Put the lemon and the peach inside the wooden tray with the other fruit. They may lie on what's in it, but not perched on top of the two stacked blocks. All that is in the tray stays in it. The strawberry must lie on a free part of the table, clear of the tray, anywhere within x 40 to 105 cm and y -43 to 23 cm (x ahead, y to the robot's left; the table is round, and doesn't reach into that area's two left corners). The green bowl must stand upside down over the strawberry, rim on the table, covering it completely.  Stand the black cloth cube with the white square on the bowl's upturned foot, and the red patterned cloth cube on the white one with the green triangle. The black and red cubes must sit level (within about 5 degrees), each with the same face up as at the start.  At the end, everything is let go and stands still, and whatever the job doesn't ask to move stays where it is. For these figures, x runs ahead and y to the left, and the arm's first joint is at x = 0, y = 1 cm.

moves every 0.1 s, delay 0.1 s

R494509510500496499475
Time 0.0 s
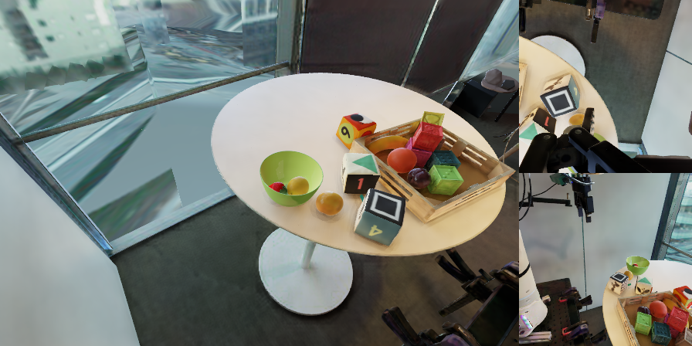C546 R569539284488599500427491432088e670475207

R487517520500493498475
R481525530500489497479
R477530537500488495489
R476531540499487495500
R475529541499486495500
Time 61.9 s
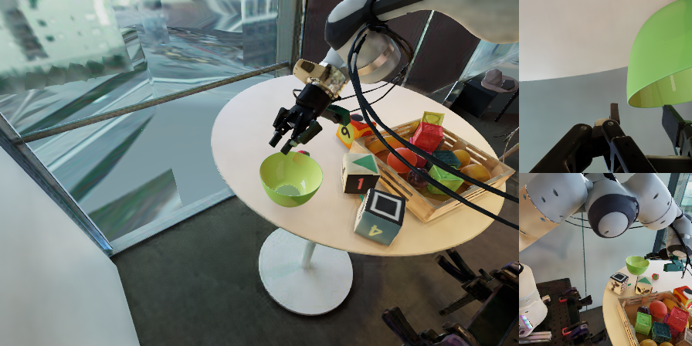C546 R514601370441559445556481419046e617512317

R490514499
R493508502502501502500
R496505505502501502500
R496503505502501502500
R496503505502501502460
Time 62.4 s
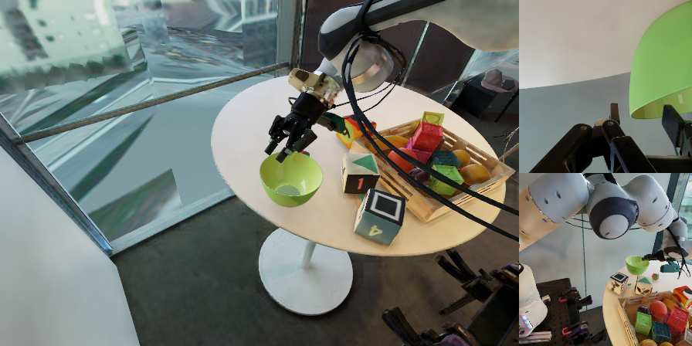C546 R511606367442560445556480419046e616514317

R496503505502501502460
R496503504502501502460
R497503503501501502467
R498502501500500501477
R499501500500500501488
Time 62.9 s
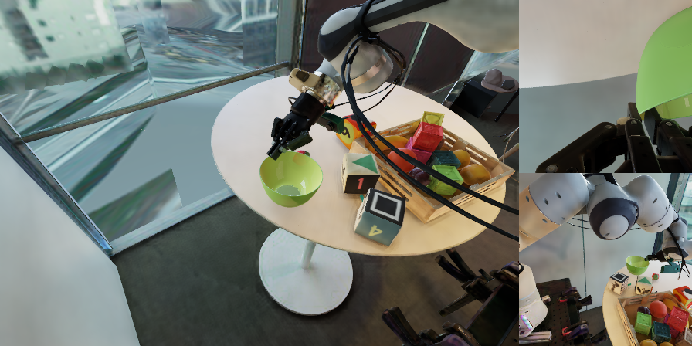C546 R511606368440560447555482418007e616514318

hold
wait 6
R499491500
R499483500
R500474500
R502466501
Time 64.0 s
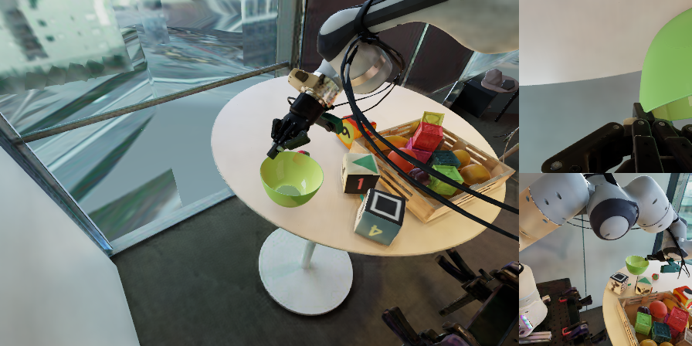C546 R510606368440559447555483418002e615514318

R504470500
R506477499
R508484496497500497498
R508489494497500497498
R508491494496500497498
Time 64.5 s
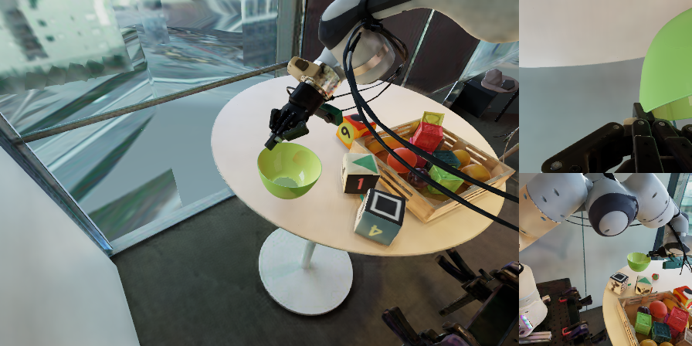C546 R508600370438560448556486418002e616511317

R508491494496500497498
R508491494497500498498
R506493496
R505496497
R502498497
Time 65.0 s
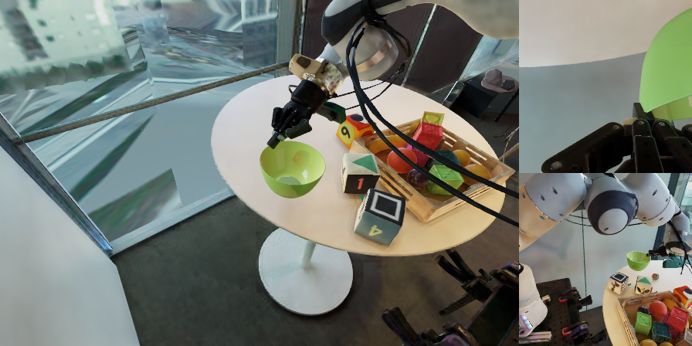C546 R510598369439559447555483418002e616510316

R501501498
R500502499
hold
R499501502
R499500502
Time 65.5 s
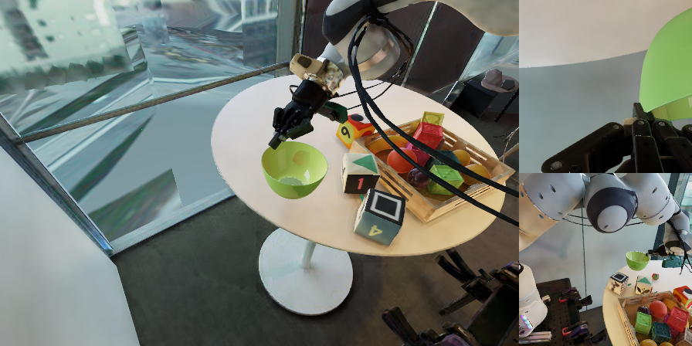C546 R511598368440559446555482419002e617508316

R499500502
R499501502
R499501502
R499501502
R499501502
R499492503505501498498
R500483504509502495498
R502471505516503491498
R504463503520504488498
R507462501523505485498
R510465500525505482498
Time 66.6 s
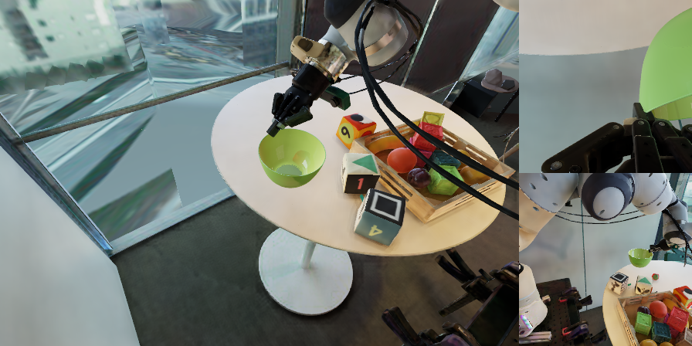C546 R509589371440567457551491415002e617500311

R513471501525505482498
R514475502525506482498
R514479505525506483498
R513481506525506483498
R512482507525506484498
